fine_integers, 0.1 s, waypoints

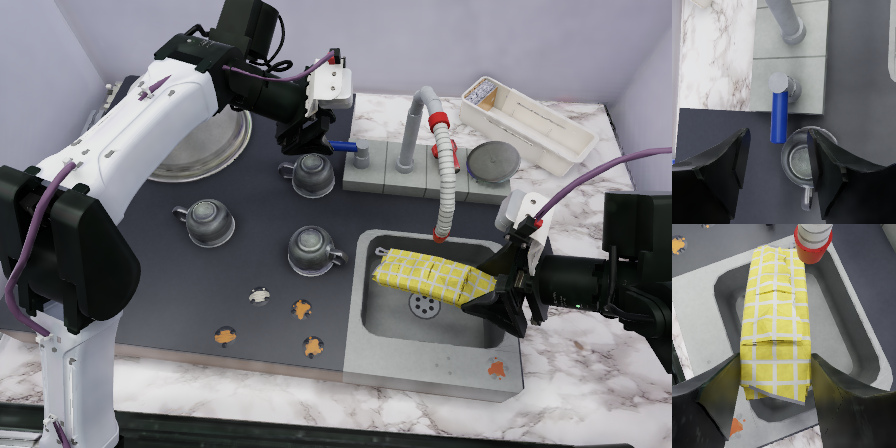R 230 -180 175, 37 77 -52, 90 -44 -2, 57. L 478 21 197, 14 -81 -57, -96 3 -27, 48. Camera 3 1 695, 52 1 -85, 1 -100 0
22951,-17983,17477,-20068,-12387,-11085,5742,47799,2148,19738,15695,-18547,10940,4758

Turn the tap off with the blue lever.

20486,-19990,17794,-20117,-12402,-11102,1643,47792,2169,19800,15797,-18555,10883,4824
